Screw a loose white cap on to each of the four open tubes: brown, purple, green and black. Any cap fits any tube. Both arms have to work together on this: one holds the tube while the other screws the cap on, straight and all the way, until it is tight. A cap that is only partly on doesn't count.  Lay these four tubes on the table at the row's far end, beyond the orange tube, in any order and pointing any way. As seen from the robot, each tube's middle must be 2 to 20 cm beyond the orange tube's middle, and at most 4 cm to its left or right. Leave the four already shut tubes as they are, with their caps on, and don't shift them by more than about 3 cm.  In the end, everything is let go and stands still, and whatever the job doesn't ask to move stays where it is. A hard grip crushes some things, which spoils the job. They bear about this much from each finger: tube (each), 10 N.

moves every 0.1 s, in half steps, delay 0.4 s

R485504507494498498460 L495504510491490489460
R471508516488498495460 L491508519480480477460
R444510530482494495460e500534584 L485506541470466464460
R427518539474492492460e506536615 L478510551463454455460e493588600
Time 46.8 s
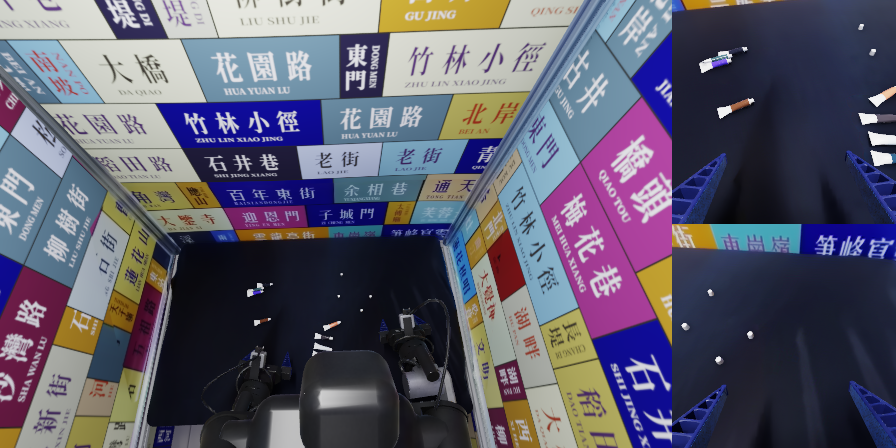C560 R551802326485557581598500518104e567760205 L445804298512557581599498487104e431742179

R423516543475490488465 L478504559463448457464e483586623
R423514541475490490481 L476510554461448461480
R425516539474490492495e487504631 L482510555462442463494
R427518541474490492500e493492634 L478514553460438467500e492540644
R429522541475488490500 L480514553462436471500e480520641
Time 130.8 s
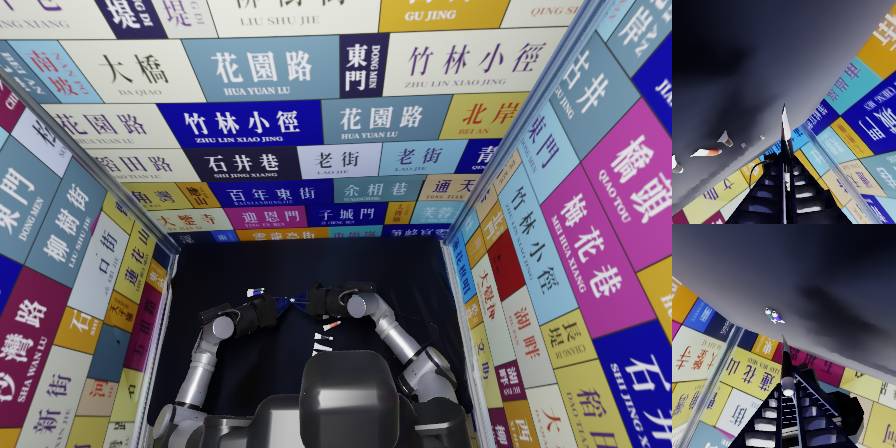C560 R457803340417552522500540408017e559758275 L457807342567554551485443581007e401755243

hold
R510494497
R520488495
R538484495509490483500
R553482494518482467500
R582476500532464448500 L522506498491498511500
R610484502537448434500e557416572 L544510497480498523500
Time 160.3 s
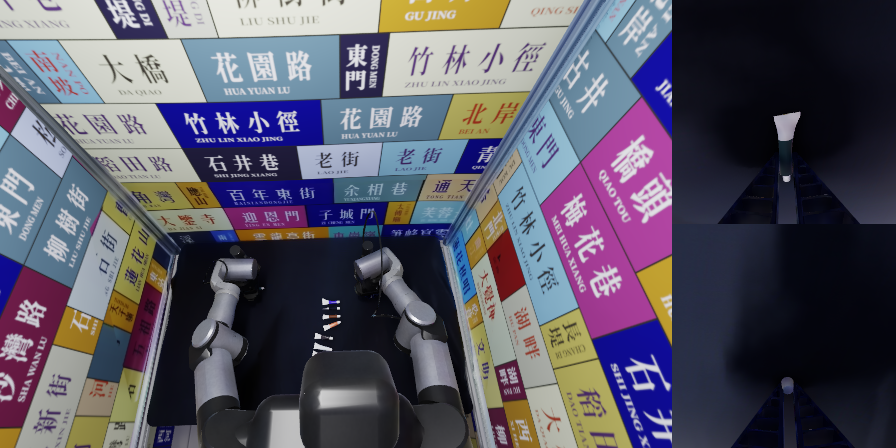C560 R531828351500600499598500520010e550731299 L420829359499599510485490598012e423734290

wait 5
R492474497 L508472497
R484450495 L517442493
R451428487505490512500 L549432487511508491500
R457452489505492512500 L551456485511508487500
R445448482507488519500 L570450473515510481500
R414436472515482539500 L607444465535516460500
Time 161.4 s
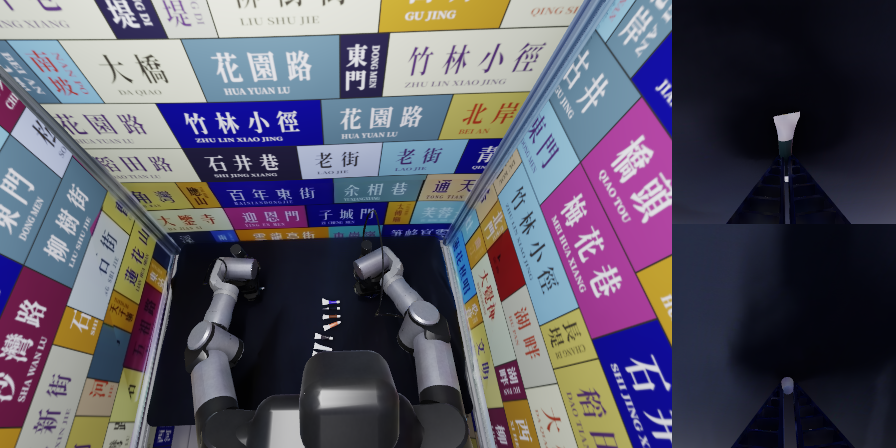C560 R530825350500600499598500519010e554730299 L421825358499600509484491598005e418735288

R386428470526472556500 L631454457550524443500
R384444462530472558500 L632474447552522441500
R382450464532472556500 L634478449554520444500e507580364
R380464468534474554500 L603490457541514457500e529566400
R378474474536478555500 L566498472526506470500
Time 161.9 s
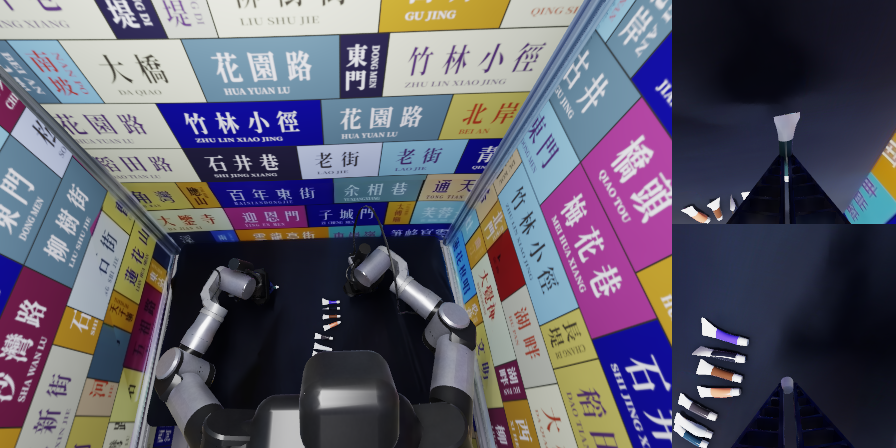C560 R512808346476597509593520532010e570730297 L442810353525592530489472595005e402741271

R407496480525486540500 L529498492513502485500
R438510492518492527500 L506502496
R472510500509496513500
R494510496
hold
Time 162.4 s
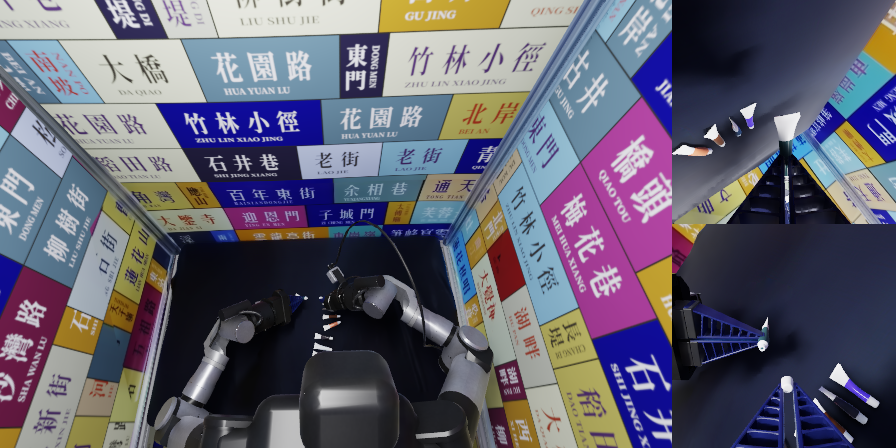C560 R481798339429567524564545562010e582741285 L468806343562559552486443581005e402755245

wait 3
R494502500498502496500
R490504501499502490500
R488500499501500492500
R490502501501502492500
R490506501499504488500
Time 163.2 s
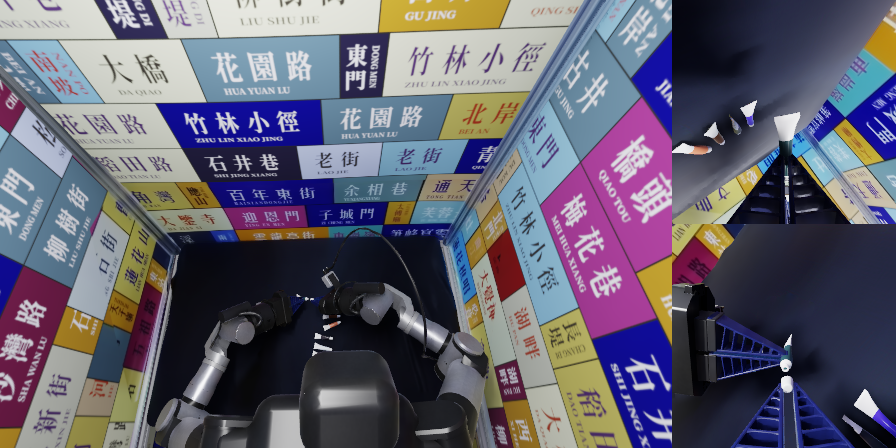C560 R475799339424559526559547566010e579746283 L469806343562558553485443581005e402756244

R488502501499502492500
R492502501
R498508502
R496506502
R494504502
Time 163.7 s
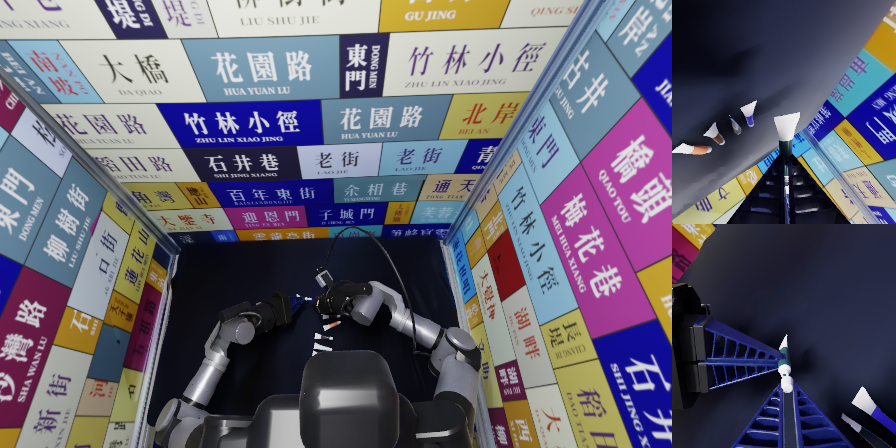C560 R473800339430566527565542564010e575745285 L469806343562558553485443581005e402756244

R494506502
R494506502
R498504500
hold
hold
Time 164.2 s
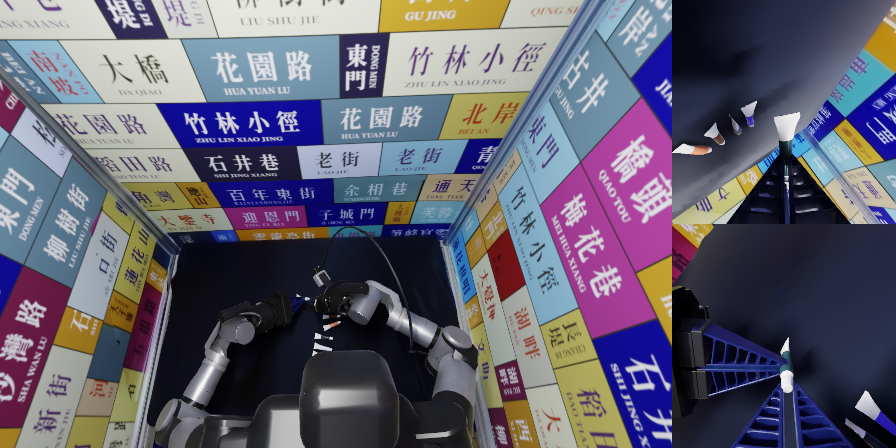C560 R472801340431567527565542564010e574745286 L469806343562558553485443581005e402756244

hold
R500500500469530512500
R500500500436560524500
R500502500428568529500
R500502500428570529500
R502502500428570529500
R502502500428568529500
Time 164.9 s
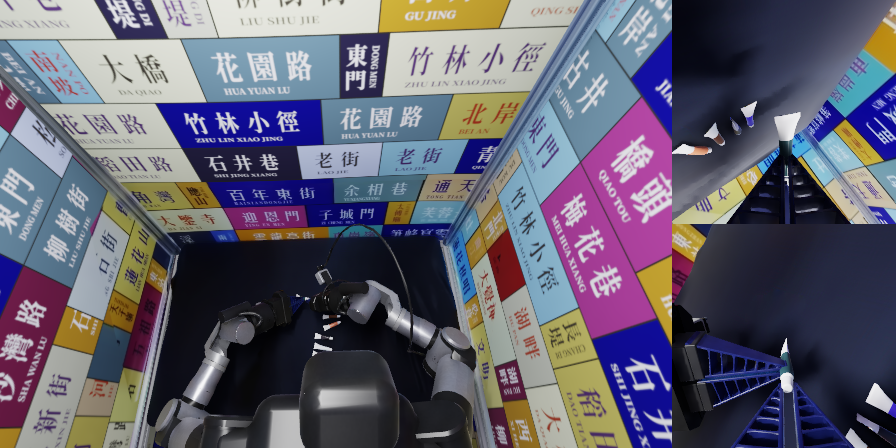C560 R471802340431567527571555544010e572747285 L468806343562558553485443581005e402756244

R502502500459538515500
R504502500492508503500
hold
hold
hold
